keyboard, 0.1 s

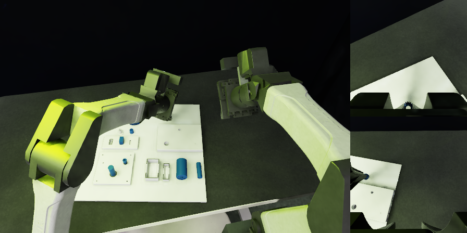R 165 546 471, -14 78 61, 98 2 20, 47. L -23 655 569, 33 66 68, 90 0 -44, 13. Camera 703, 0 76 65, 100 0 0

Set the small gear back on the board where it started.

R> x1 L> x13
